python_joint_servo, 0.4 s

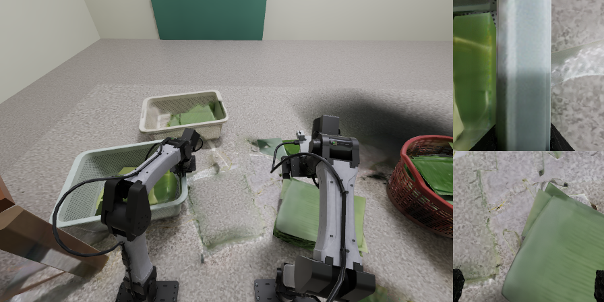R joints -13 78 99 -84 -5 -12, 279 -278 308, 47 -2 -88, -1 -100 1, 94. L joints -18 108 94 -57 -21 -24, 427 153 144, 39 24 -89, 19 -97 -18, 29. Camera -120 -42 820, 69 0 -72, -1 -100 -1
right.servo_j([-0.234, 1.360, 1.736, -1.465, -0.088, -0.203])
right.gripper.move(0.094)
left.servo_j([-0.319, 1.892, 1.638, -0.993, -0.360, -0.417])
left.gripper.move(0.029)

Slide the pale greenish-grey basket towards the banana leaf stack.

left.servo_j([-0.535, 2.046, 1.882, -1.156, -0.391, -0.612])
left.gripper.move(0.000)
